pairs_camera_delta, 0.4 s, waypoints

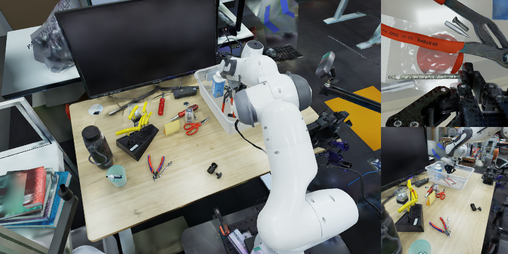R 259 -182 1356, -4 50 86, -26 -84 47, 12. Camera 1004, 0 -61 -79

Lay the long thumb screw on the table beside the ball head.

position x=-52 y=-18 z=-149 rotation rx=+0.0 ry=+0.2 rz=+0.0 grip=-12
